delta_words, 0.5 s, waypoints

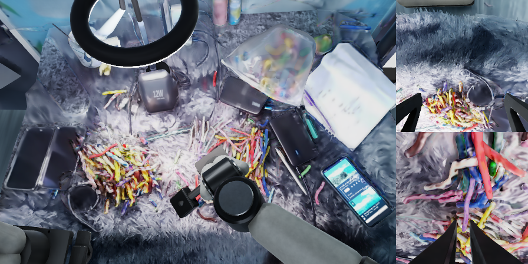R 34 642 150, 16 98 8, -54 2 84, 14. L -253 529 10, 2 100 3, -100 2 8, 89. Camera 683, -4 92 39, 100 5 0

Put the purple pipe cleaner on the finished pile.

R left 2 down 22 away 4 tipaway 0 close 1 L right 1 down 2 near 2
